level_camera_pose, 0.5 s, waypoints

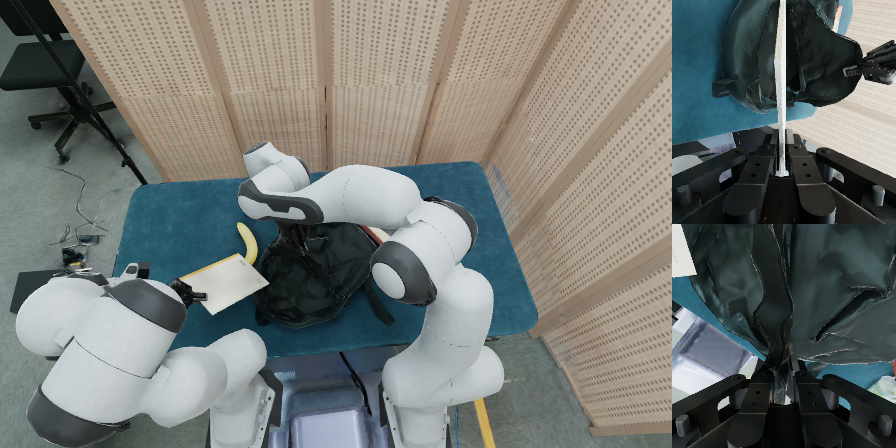R -102 958 500, 29 87 -39, 64 12 76, 9. L -370 954 346, 88 46 13, 39 -85 36, 5. Camera 1176, 0 85 52, 100 0 0
R475740375529587461564512576009 L407739336588546513539415536005

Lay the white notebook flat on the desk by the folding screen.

R475740375529587461564512576000 L372757337592539511533412535000
